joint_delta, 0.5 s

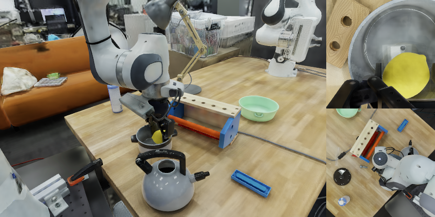R joints 10 24 7 -146 -9 169 19, 419 138 34, 0 0 -100, -11 99 0, 65. Camera 160 -338 448, 44 75 -48, 85 -53 -5

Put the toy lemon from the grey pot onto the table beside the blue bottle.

R500507497505499502498460
